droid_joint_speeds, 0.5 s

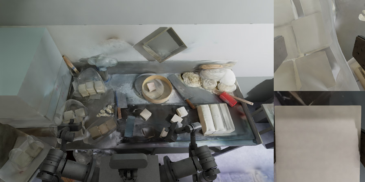R joints 91 -102 -72 -131 36 115 -44, 274 -281 123, 18 33 -93, 87 -50 -1, 76. L joints 94 111 -87 -136 6 95 -13, 365 454 148, 54 2 -84, 2 -100 -1, 78. Camera -99 -24 1400, 52 -2 -85, -2 -100 1

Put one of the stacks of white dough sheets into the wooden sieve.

[0.18, 0.00, 0.09, -0.08, 0.04, 0.24, 0.10, 0.06, 0.00, 0.00, 0.00, 0.00, 0.00, 0.00, 0.00, 0.00]
